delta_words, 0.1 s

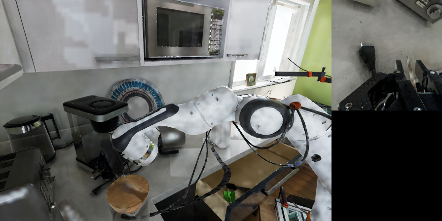R -303 517 559, -76 64 -11, -55 -54 63, 25. Camera 568, 0 36 93, 100 0 0

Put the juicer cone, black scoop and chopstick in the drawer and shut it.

R left 13 down 11 away 2 ccw 1 open 1
